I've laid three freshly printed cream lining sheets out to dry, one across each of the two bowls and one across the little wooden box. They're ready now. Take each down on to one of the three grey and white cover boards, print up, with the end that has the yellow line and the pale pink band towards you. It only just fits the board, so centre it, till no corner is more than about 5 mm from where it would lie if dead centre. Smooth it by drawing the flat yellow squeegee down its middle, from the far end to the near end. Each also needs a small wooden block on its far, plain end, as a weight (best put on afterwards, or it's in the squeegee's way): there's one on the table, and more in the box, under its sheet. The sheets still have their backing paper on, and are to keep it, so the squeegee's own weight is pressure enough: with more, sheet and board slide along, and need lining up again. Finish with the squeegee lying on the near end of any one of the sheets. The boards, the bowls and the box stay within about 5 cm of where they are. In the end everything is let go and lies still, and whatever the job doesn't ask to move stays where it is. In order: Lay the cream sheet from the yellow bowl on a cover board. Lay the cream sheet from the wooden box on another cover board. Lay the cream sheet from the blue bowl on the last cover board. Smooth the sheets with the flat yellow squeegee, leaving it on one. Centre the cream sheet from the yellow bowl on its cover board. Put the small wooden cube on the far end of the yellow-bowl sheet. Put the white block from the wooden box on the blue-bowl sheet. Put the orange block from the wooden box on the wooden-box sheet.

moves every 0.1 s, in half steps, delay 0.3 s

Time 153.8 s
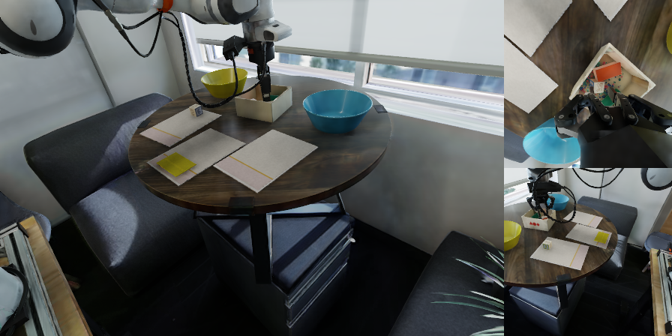C536 R499582453502600500494500600040e409504372

R495494494494508501500
R496496495496506499500
hold
hold
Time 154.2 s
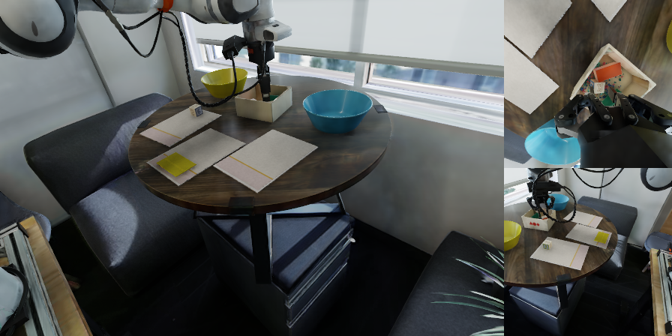C536 R498582452501600499497501600040e409505372

hold
hold
hold
hold
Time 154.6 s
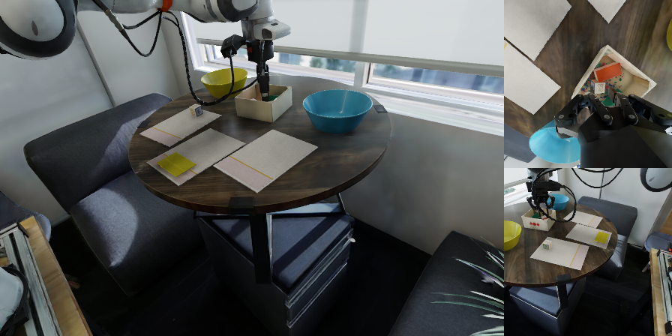C536 R498581452501600498498502600040e409505372

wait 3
R501508498499494502500
R501514498499490502500
R503514500499488502500
R504516501499488502500
R504518501499490502500
R504514501499492502500
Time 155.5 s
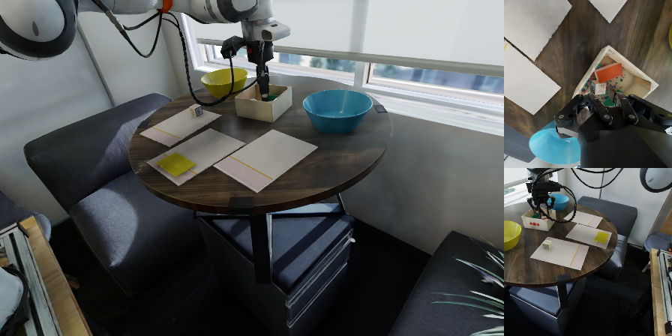C536 R498583452501600497498503600040e409506372

R506514502499492502500
R507514500499492502500
R507512500500492500500
R507508500502494501500
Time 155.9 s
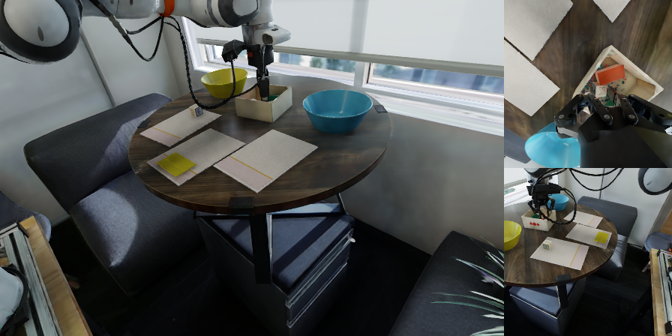C536 R497585452500600496496504600040e409507373

R507504500502494501500
R509500501503494500500
R507500500503494500500
R506500502502494501500
